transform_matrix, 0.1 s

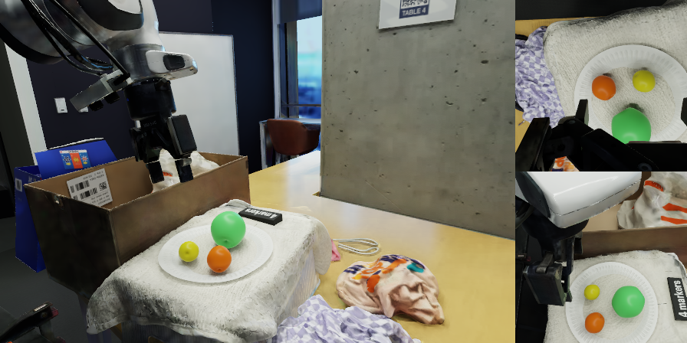R 523 -4 322, 0 -20 -98, 17 96 -20, 88. Camera 173 -404 481, 81 52 -27, 53 -85 -4
matrix: -0.985 0.171 -0.002 0.523 0.168 0.965 -0.203 -0.004 -0.032 -0.200 -0.979 0.322; gripper: 0.088

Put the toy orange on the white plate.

done
